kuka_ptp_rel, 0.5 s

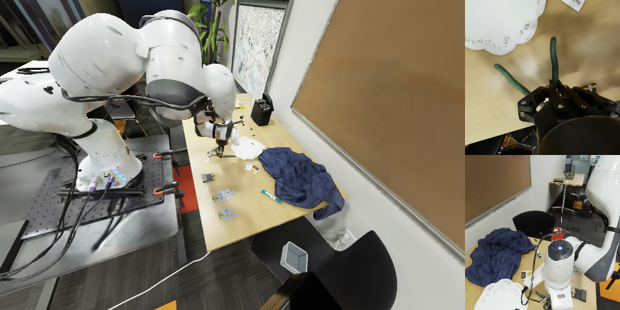R joints -38 60 39 -120 -79 146 -95, 483 92 62, -2 -1 -100, -40 -91 1, 15. Camera 250 -507 754, 33 61 -73, 92 -37 10

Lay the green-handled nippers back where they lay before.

PTP_REL {A1 6.38, A2 1.49, A3 0.94, A4 1.80, A5 -0.09, A6 -1.27, A7 8.53}
GRIP(0.4)
